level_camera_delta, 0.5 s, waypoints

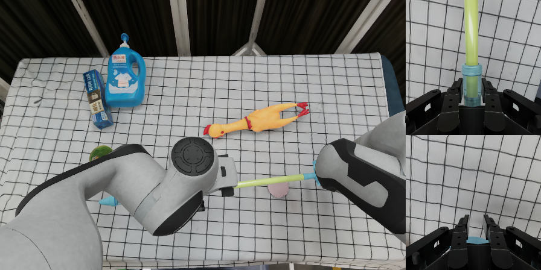R 363 741 172, -1 100 0, 12 0 -99, 22. L -22 739 124, -1 100 0, 12 0 -99, 26. Camera 852, -1 93 36, 100 1 0

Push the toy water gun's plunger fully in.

R472500496500500500501 L500499500500500500474
